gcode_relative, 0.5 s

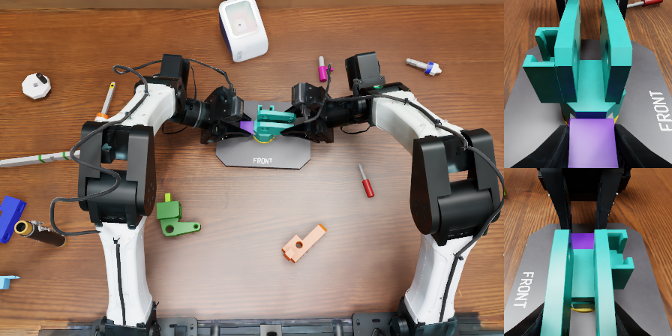R 417 -40 69, 5 87 -50, 100 -6 -1, 36. L 423 49 45, -6 -88 -47, -100 6 0, 30. Camera 49 44 896, 31 -1 -95, -2 -100 0

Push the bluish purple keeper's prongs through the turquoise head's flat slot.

T1 G91 G1 X4.2 Y0.3 Z12.2 A1.7 B-1.2 C0.1 S58.1
T2 G91 G1 X3.8 Y8.9 Z-4.7 A1.7 B-0.2 C0.9 S50.2
